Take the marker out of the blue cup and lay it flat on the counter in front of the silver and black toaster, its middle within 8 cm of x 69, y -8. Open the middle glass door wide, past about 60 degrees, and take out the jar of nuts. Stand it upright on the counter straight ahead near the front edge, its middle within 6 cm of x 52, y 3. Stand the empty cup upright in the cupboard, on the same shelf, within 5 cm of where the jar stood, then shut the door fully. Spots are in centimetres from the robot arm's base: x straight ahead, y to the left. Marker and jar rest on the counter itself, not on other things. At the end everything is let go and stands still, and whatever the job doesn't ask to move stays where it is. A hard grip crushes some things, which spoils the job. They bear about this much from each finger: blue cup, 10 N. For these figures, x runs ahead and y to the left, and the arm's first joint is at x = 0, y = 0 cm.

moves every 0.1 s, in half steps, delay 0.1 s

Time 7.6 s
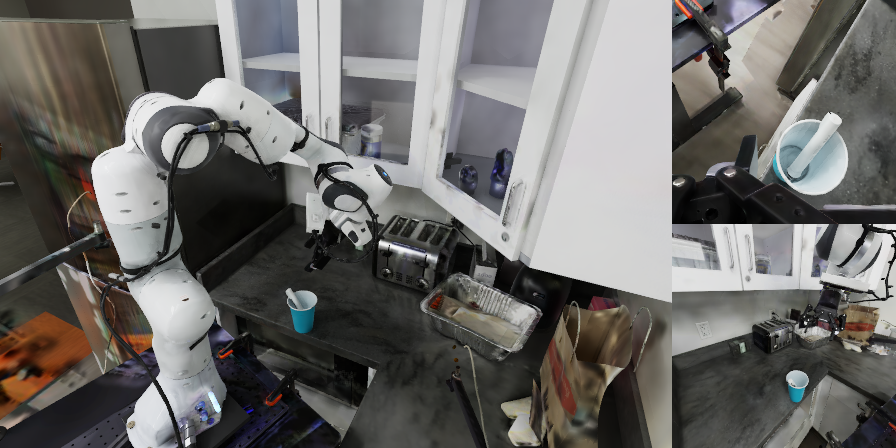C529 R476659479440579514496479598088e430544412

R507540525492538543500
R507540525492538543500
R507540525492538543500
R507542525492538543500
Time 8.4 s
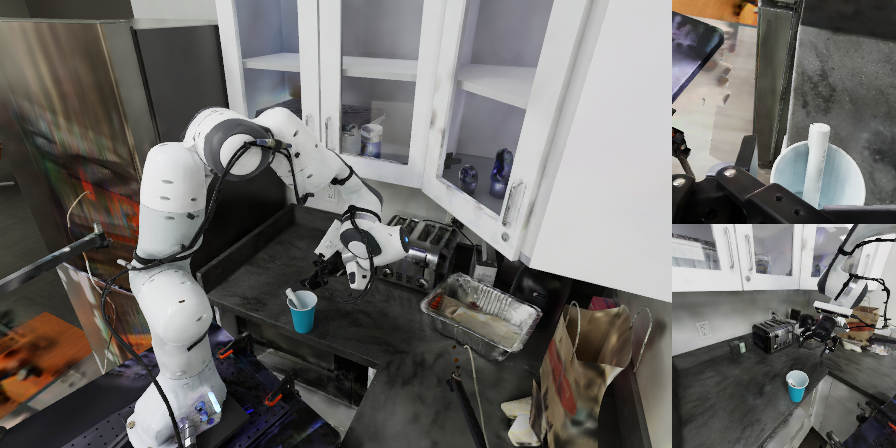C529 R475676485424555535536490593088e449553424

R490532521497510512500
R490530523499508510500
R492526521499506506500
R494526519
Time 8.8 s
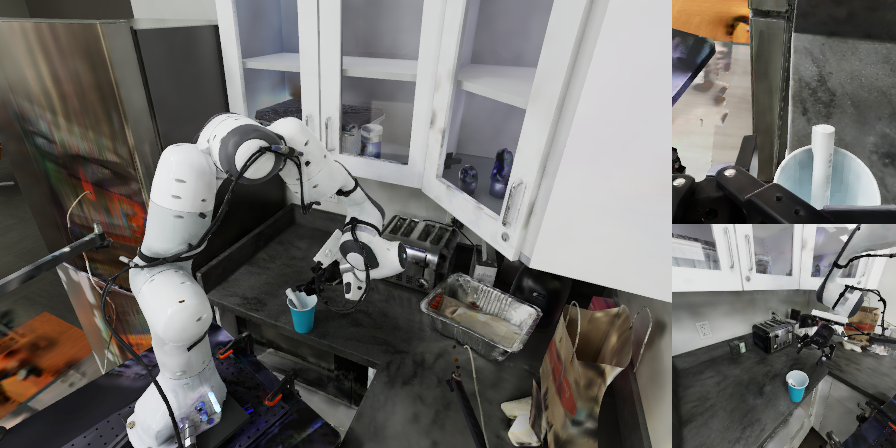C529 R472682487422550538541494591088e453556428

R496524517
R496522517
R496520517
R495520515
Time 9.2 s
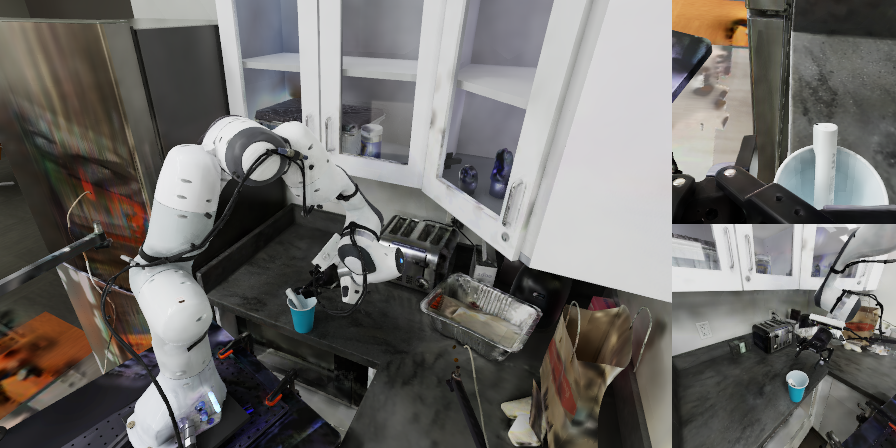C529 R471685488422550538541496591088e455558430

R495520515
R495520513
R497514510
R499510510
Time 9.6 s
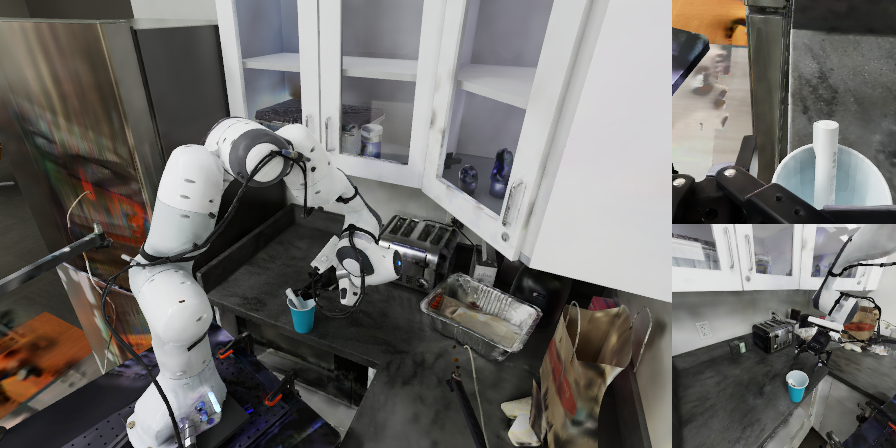C529 R470688489422550538541496591088e455559431

R501504508
R501502508
R503502508
R503502508
R501502508
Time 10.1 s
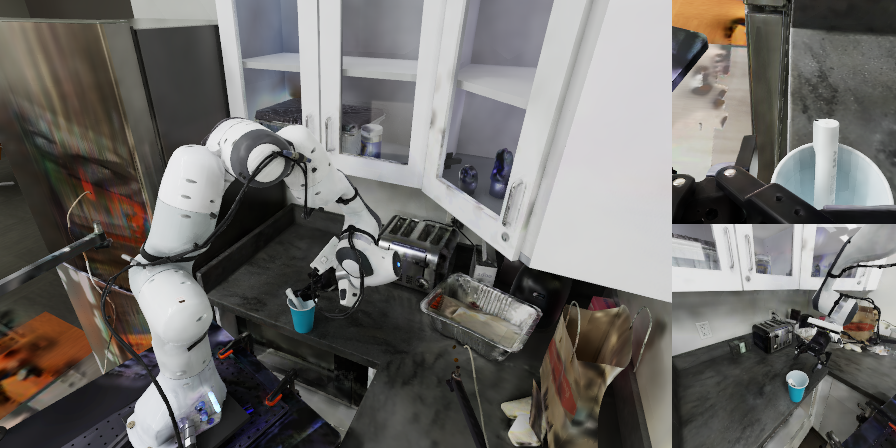C529 R470689489422550538542496591088e456559431

R501502506
hold
hold
hold
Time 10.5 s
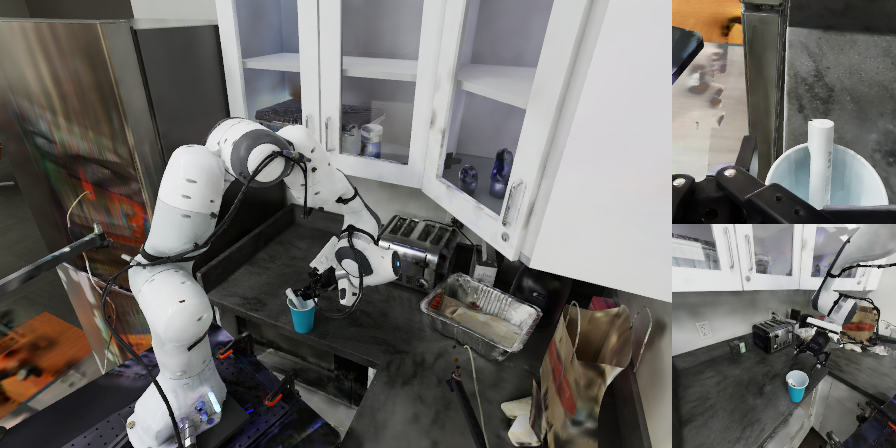C529 R470689490423550539542495591088e456559431

hold
R485516510502500502460
R470534521502500500460
R455548527502500500461
R445558528500498500471
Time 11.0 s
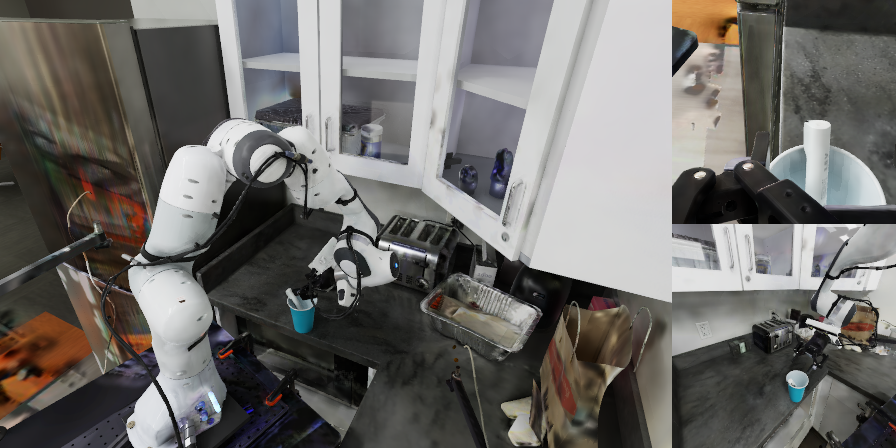C529 R468691492423550540542494590070e456560433

R444556524500498500482
R450552521500498500491
R467534511500500500490
R482518504500500500490
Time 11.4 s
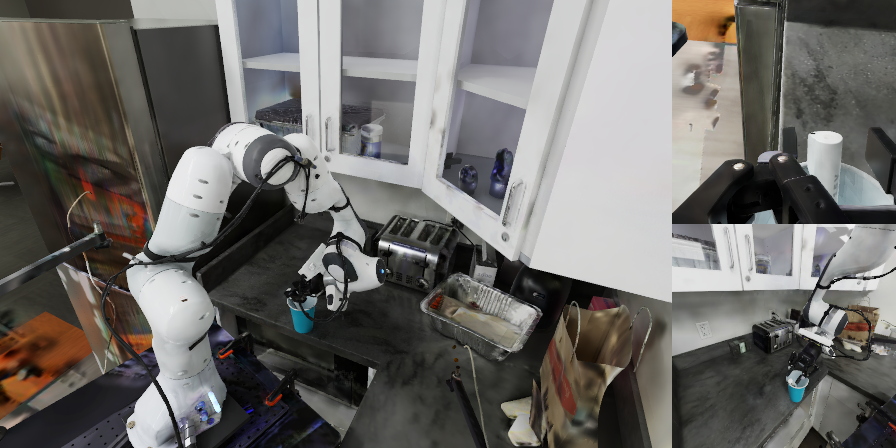C529 R460699497422550539541494591044e457563437

R496504496500502500493
R500496496
R502494496
R500494496
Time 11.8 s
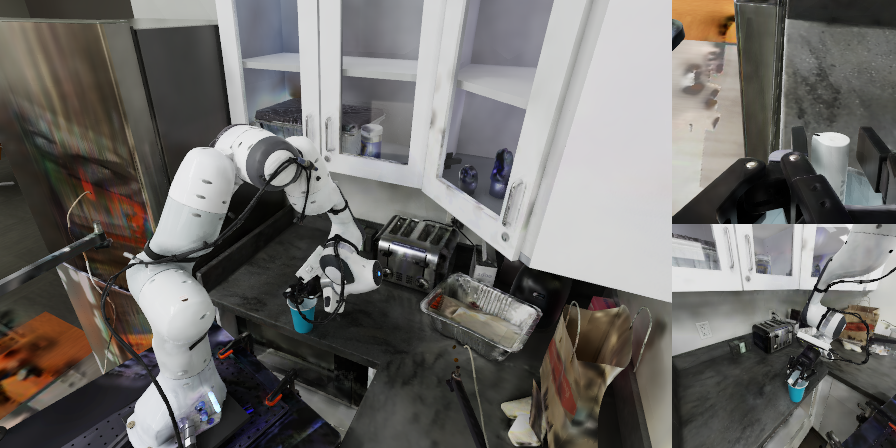C529 R459702497422549539542494591035e458564439

R499494494
R499494494
R500494496
R500494496
R500494498500500500464
R500496500500500500464
R500498500500500500467
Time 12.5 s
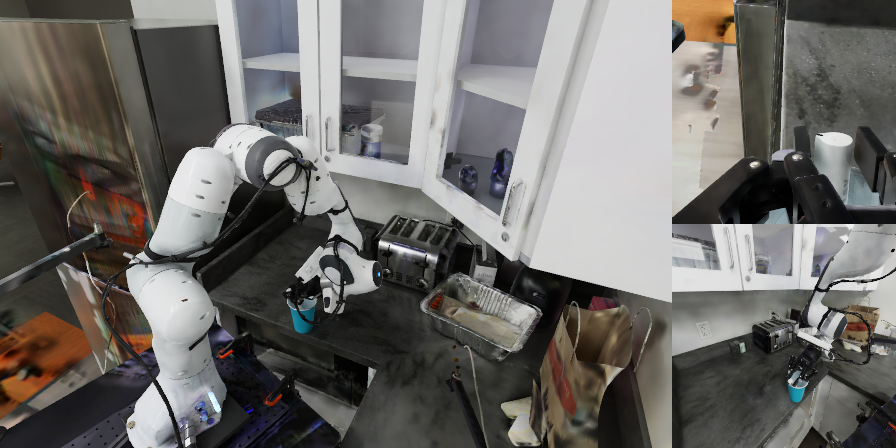C529 R459701497422549539542494590027e458564438

R500500500500500500478
R500500500500500500480
R500500500500500500480
R500500500500500500480
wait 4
R496478502
R490454503
R483416506
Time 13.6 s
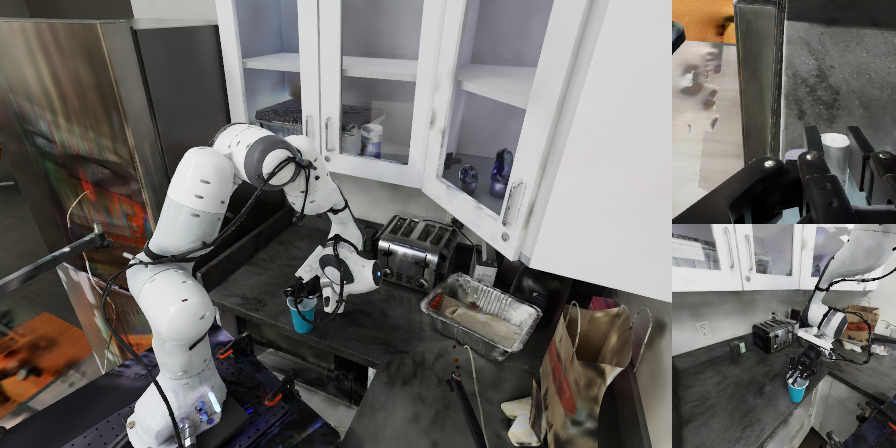C529 R459700497423550540542493590020e457563437

R475386509
R465356510
R457338509
R460336506494496501490
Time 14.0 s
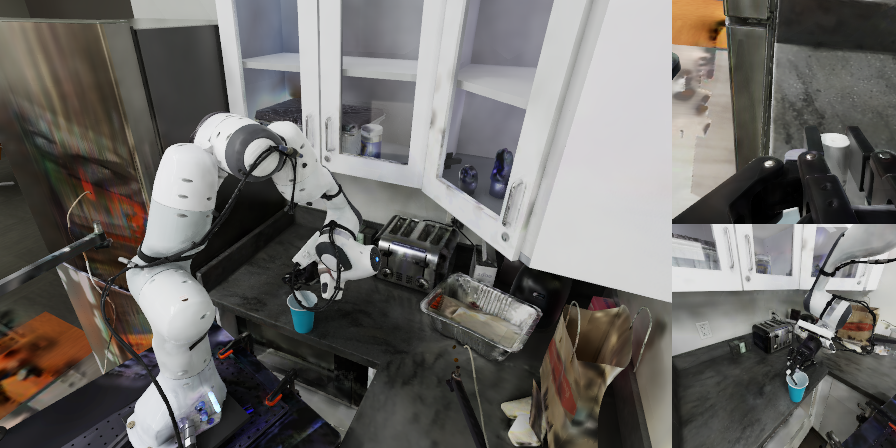C529 R457686499424549542543491590020e449556431

R466340504492496499490
R499394510487496489490
R528446515482498484490
R552498521480498480490
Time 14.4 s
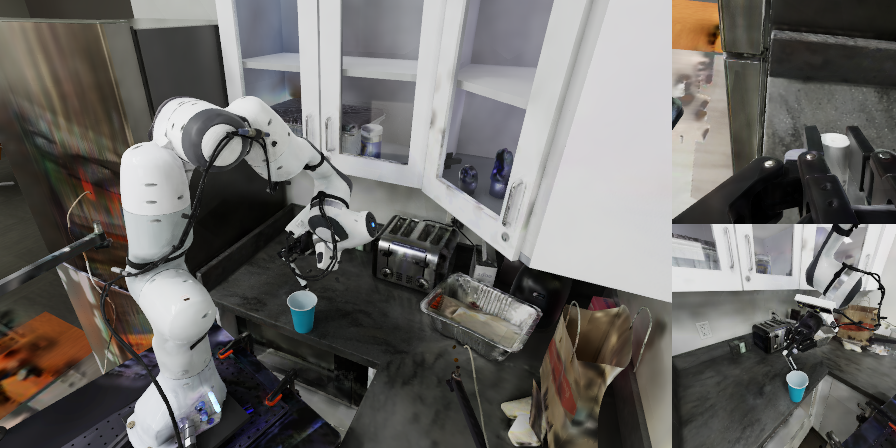C529 R456665502426553541543491590020e437547421

R569534527477500476490
R578554534477500476490
R582560538477498476490
R585564541477498476490
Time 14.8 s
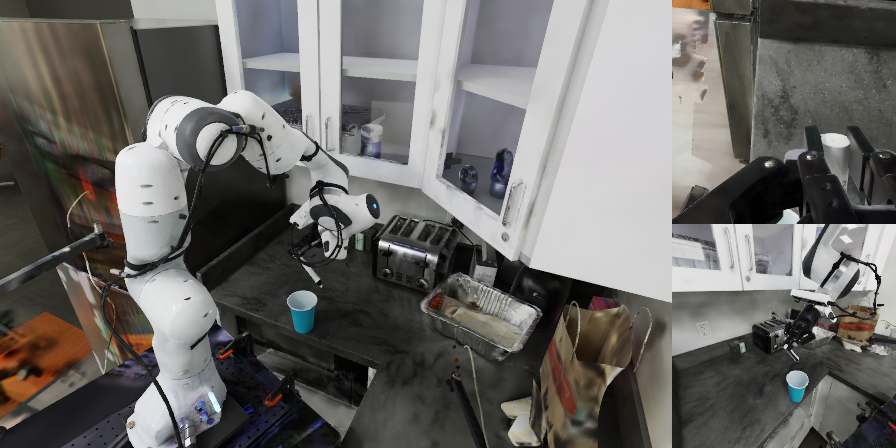C529 R465667504434565538544492590020e436547421

R587566543477498476490
R587564545477498476490
R587564545477498476490
R587564545477500476490
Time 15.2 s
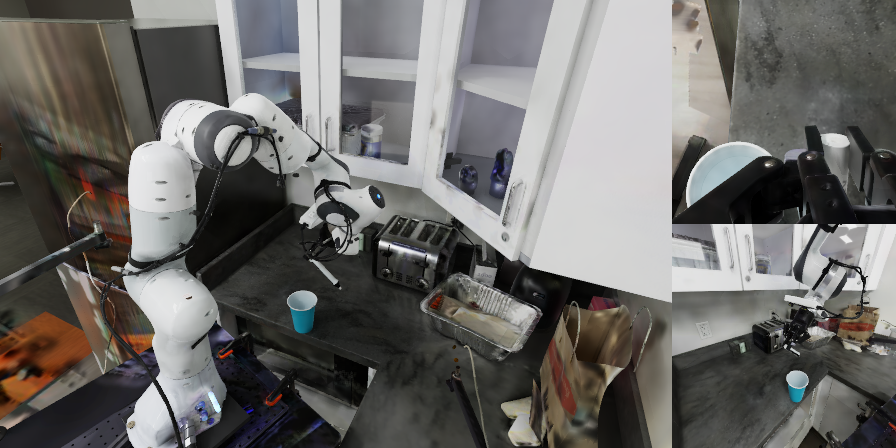C529 R477674508444576533543493590020e440550426

R589564545479500476490
R589566545479500476490
R589566543479500476490
R589568543479500476490
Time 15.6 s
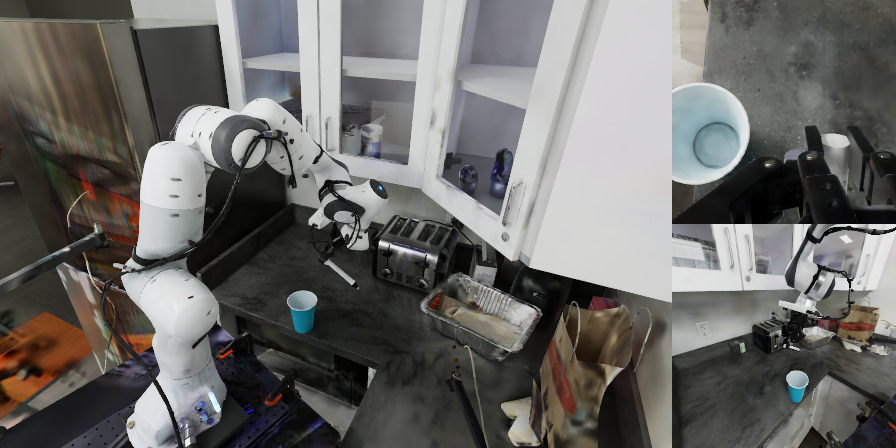C529 R489681513455585527543494590020e444554433

R589570543479500476490
R587576541477502476490
R585582539477502476490
R580588538479502476490
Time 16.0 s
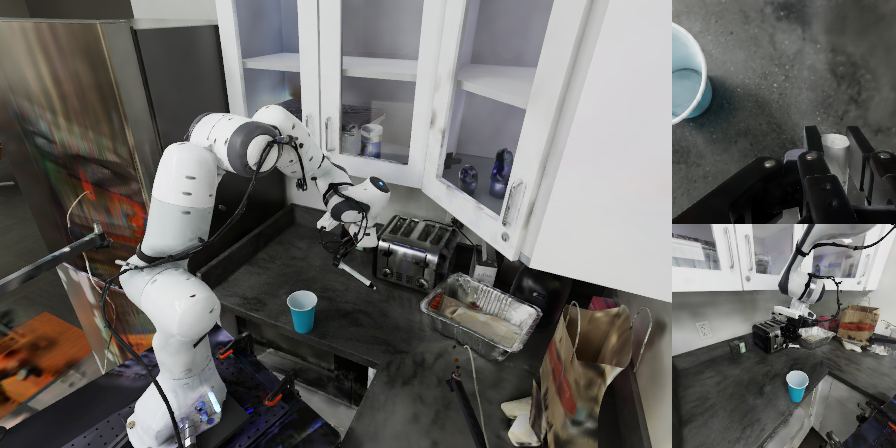C529 R500689517467592521544496590020e448559439

R576592538479500474490
R570598535479500474490
R566600533479500474490
R562604532479500476490
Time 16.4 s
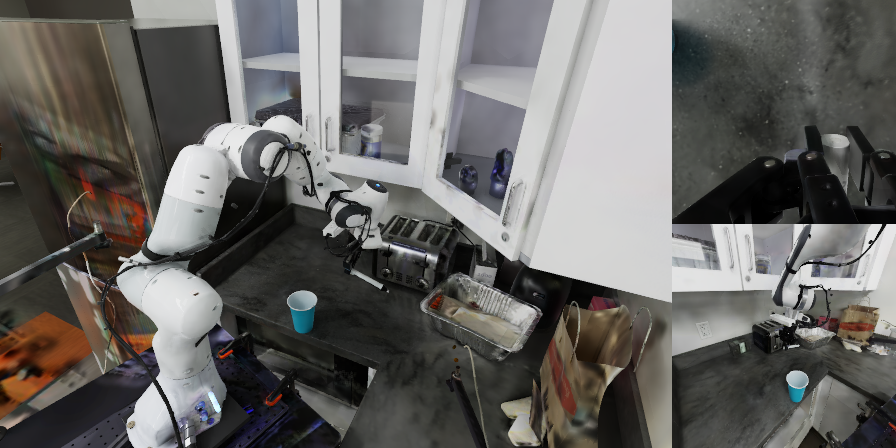C529 R510699521479597514545497589020e451566448

R559608530479500476490
R557610528481500476490
R555608526481502476490
R542586522484500482490
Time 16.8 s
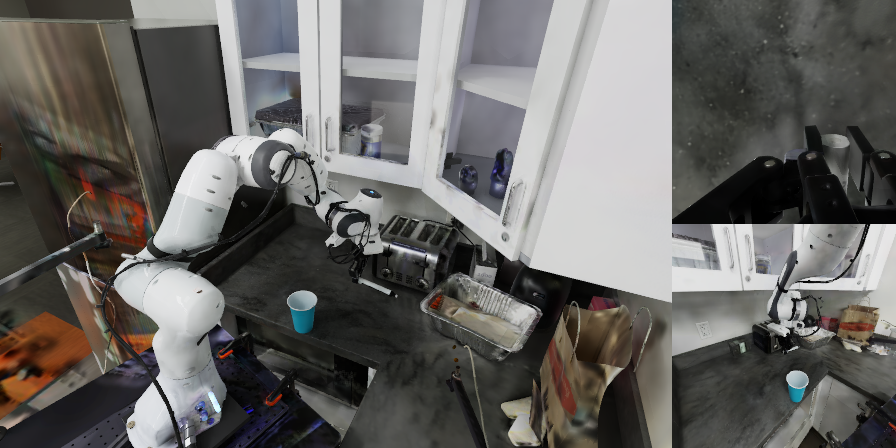C529 R517711523491599507545498589020e452575456

R534580521486500485490
R528572519489500487490
R526568515491498489490
R521562512491498491490
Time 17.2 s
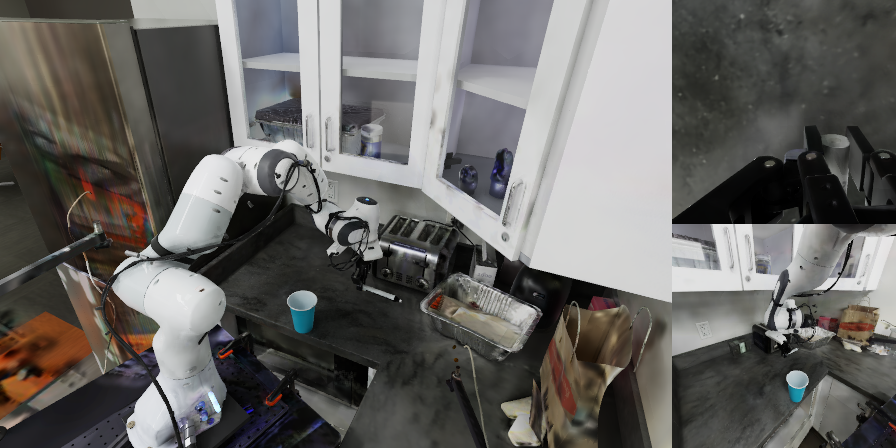C529 R521720525498600503546499589020e453582462

R517558510491498493490
R513552509493498495490
R511548509494498497490
R509546507494498497490
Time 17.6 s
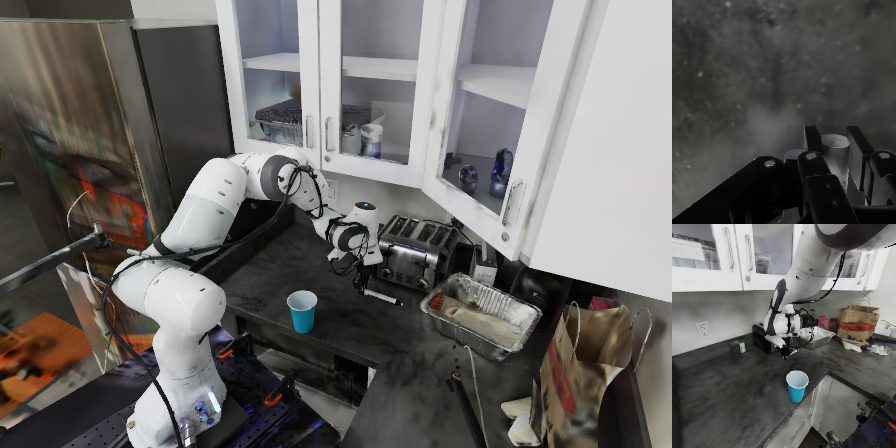C529 R523726526500600501546499589020e453587464

R507544507494498499490
R507544505
R505544506
R505538506
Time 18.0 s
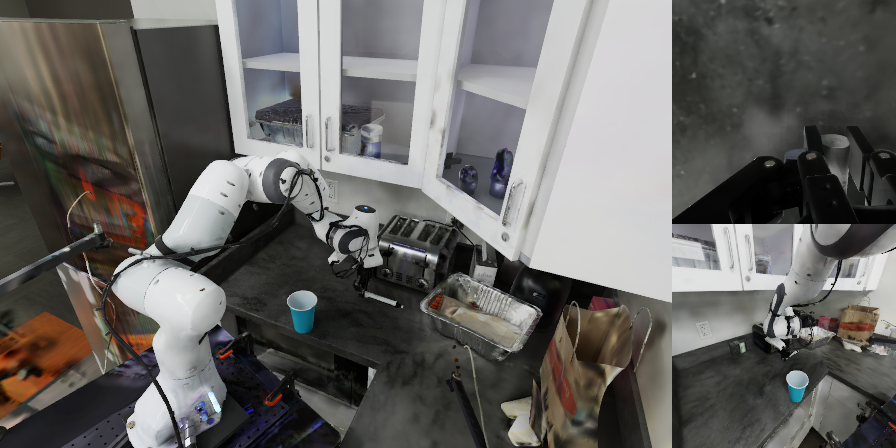C529 R523729526500600501546499589020e454589465

R505532506
R505528508
R505526506
R503522506
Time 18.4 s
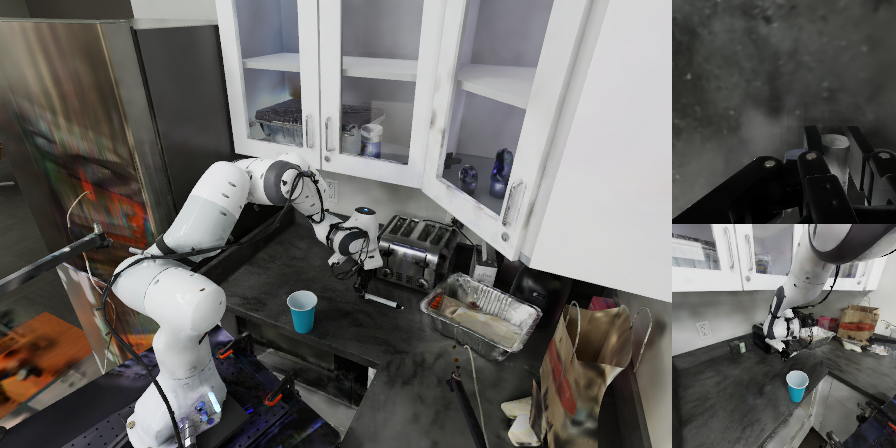C529 R524731526501600500546499589020e454591466

R500518502
R498508502
hold
R496496500
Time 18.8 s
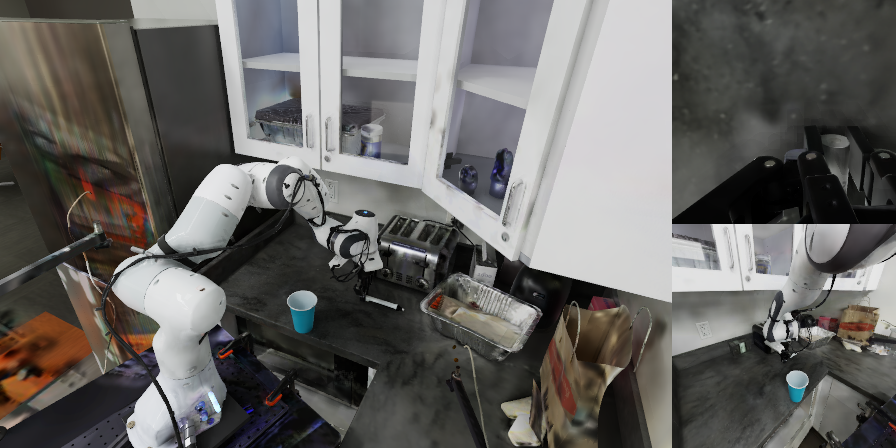C529 R525734526502600499545500589020e455593467

R494496499
R494496497
R494496497
R496496496
R496496496
R496496496
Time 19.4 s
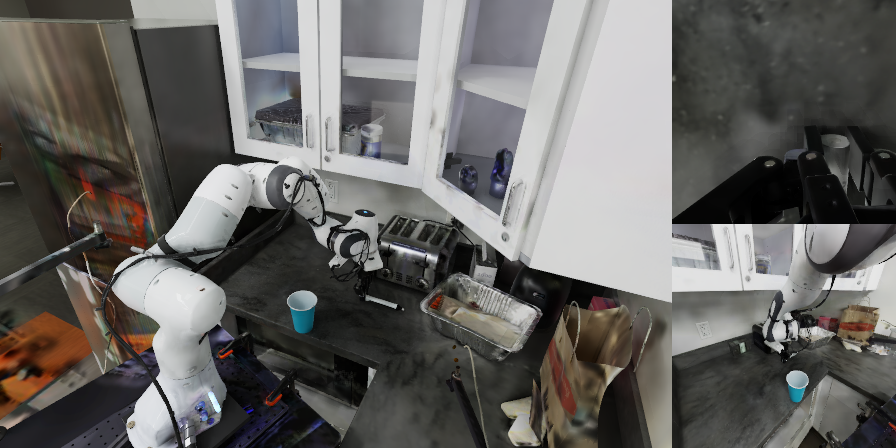C529 R524733527501600499545500589020e455594467

R498496496
R498496496
R498496498
R498498498
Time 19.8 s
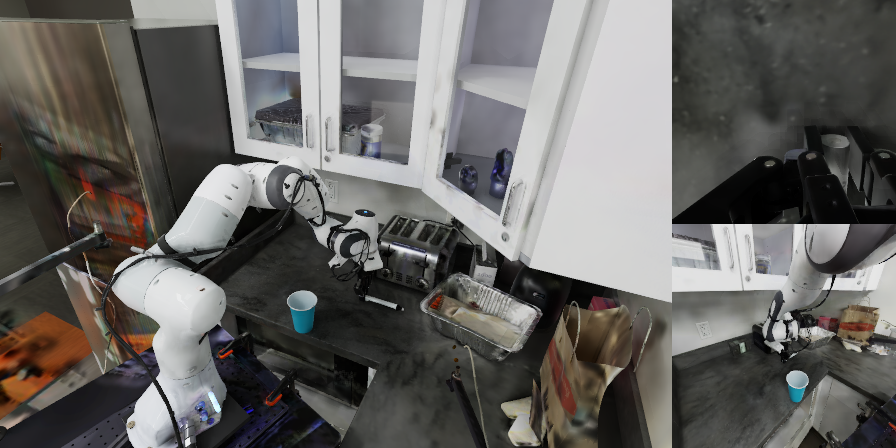C529 R524733527501600499545501589020e455594467

hold
hold
R500498498502500498520
R498498498502500498520
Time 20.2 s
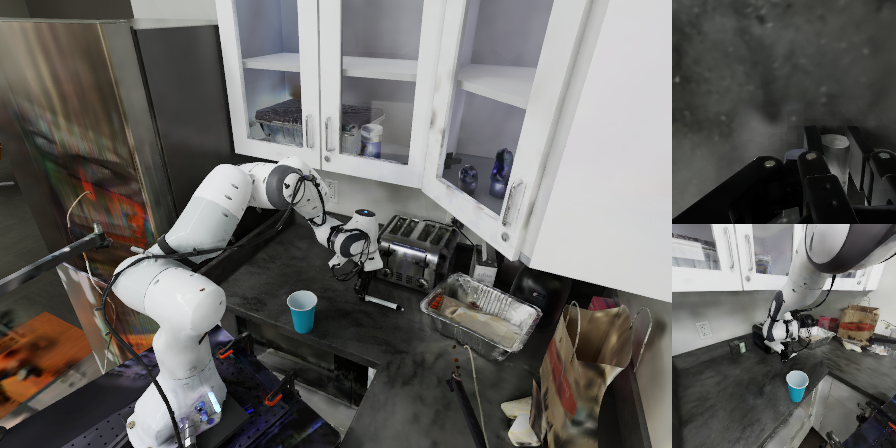C529 R524733527501600498545501589020e455593467

R498498498500500498520
R500498500500500498512
R500500500
hold
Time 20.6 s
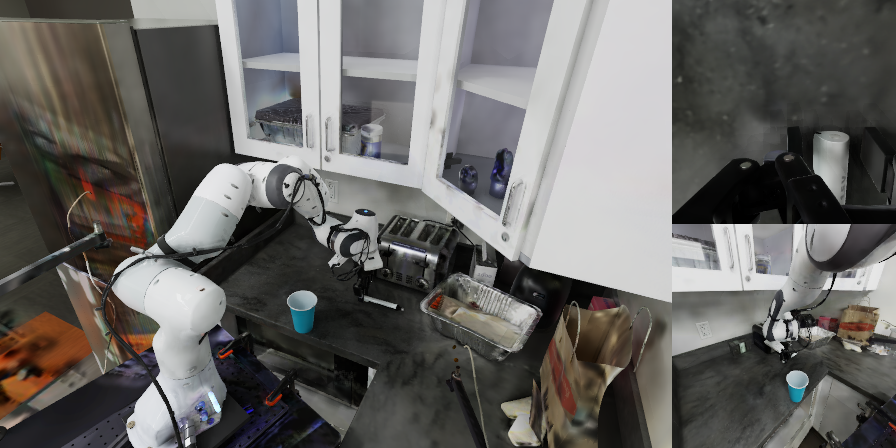C529 R524733526501600499545501589040e455593467

hold
hold
hold
hold
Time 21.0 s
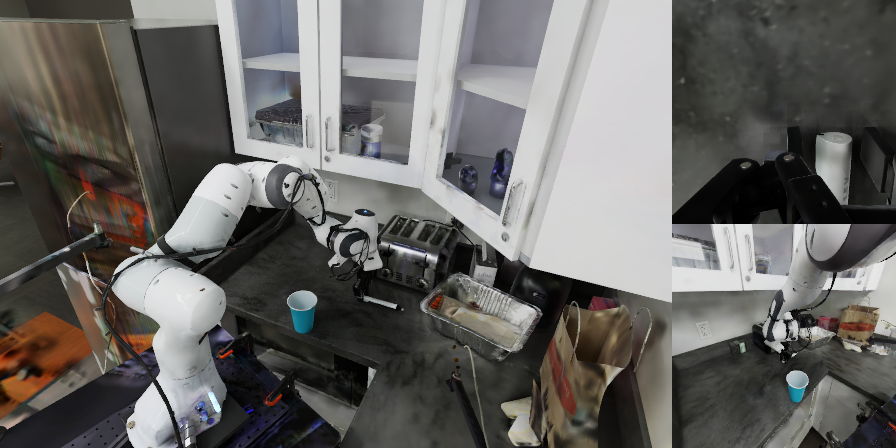C529 R524733526501600498545501589040e455593467

hold
hold
R502468498502502500500
R502434498
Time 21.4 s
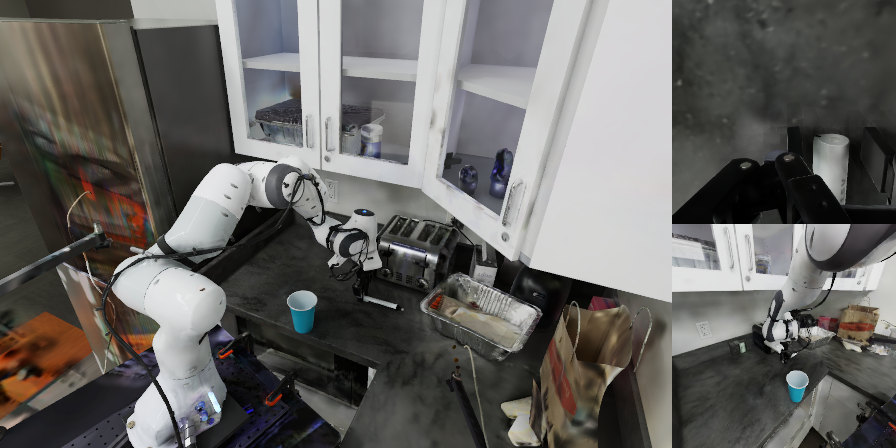C529 R524733527501600499545501589040e454592467

R491394493509506507500
R479364488515508512500
R460358478524514522500
R443362472533518529500
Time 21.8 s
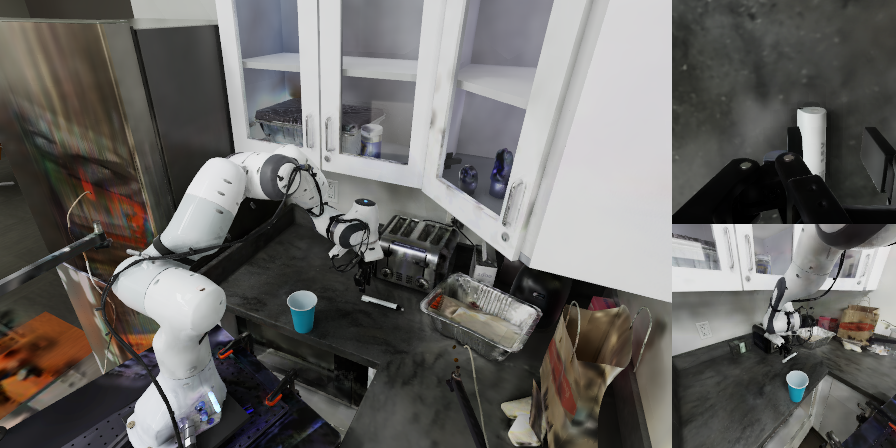C529 R525720528502600504548496588040e453584462

R434370467538518532500
R432376465540516534500
R432378467542516532500
R431380471544516532500
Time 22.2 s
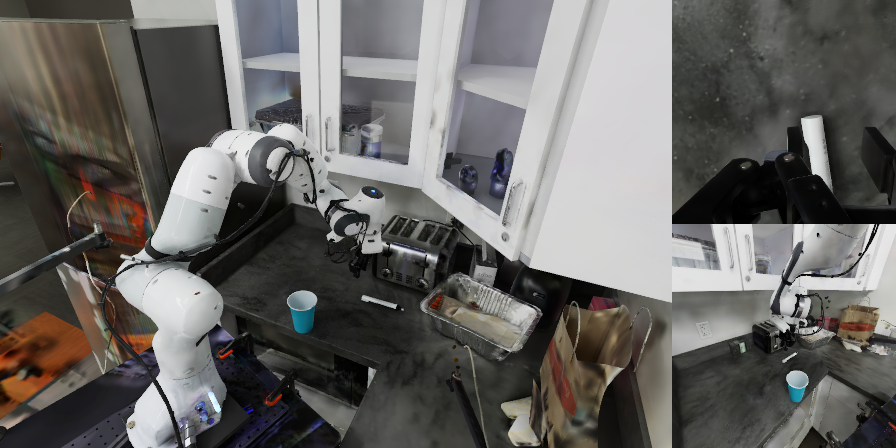C529 R518702524491597522559487580040e452568449

R433378473544516532500
R435378475543516530500
R437376476543516530500
R439374478545516527500
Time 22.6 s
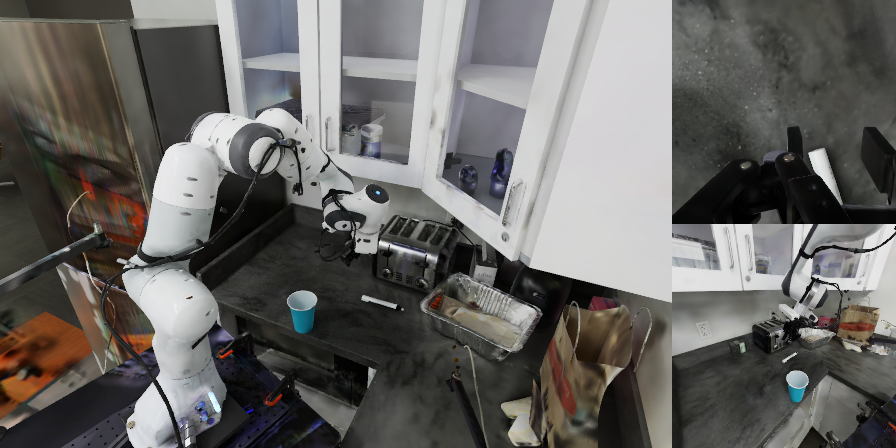C529 R510686521481589543569481569040e448557436

R442372480545518527500
R444370482547518527500
R448368485547518525500
R451364489547518525500
